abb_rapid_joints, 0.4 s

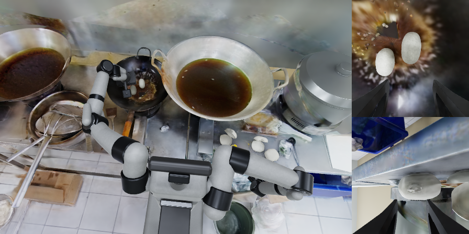R joints -24 91 -91 -107 -79 57 -24, 233 -506 47, 61 -56 -55, 70 71 5, 34. L joints -53 46 -23 -71 -68 -71 -49, 570 325 262, 37 0 -93, -22 97 -8, 52. Camera -177 2 1185, 51 3 -86, 9 -100 1
T_ROB_R: MoveAbsJ [-23.7,91.5,-91.0,-107.3,-79.4,57.2,-23.9], vmax, fine, tool0;
T_ROB_R: g_MoveTo 34.0;
T_ROB_L: MoveAbsJ [-53.4,45.8,-23.0,-70.6,-67.9,-71.0,-48.8], vmax, fine, tool0;
T_ROB_L: g_MoveTo 51.7;

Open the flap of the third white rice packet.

T_ROB_R: MoveAbsJ [-21.3,86.8,-84.7,-99.8,-74.4,53.1,-19.4], vmax, fine, tool0;
T_ROB_R: g_MoveTo 29.5;
